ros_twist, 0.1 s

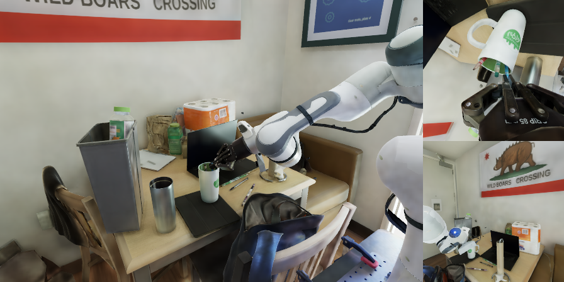R 634 90 188, 57 58 -58, -82 45 -36, 7. Camera -49 512 597, 80 -49 -36, -53 -85 -3

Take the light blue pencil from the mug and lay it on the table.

twist: {linear: {x: -0.044, y: 0.032, z: 0.143}, angular: {x: 0.00, y: 0.00, z: 0.00}}
gripper: {position: 0.000}
